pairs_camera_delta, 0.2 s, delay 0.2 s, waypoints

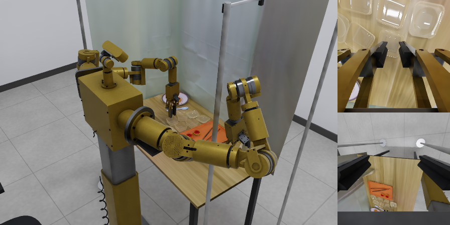R 305 181 1414, 22 69 69, -78 55 -31, 91. L 23 11 2114, 0 83 56, -68 41 -60, 24. Camera 1284, 0 -83 -56

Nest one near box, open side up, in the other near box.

R: position x=+0 y=+0 z=+0 | L: position x=+4 y=+14 z=+26 rotation rx=+0.5 ry=+12.1 rz=+8.0 grip=-1
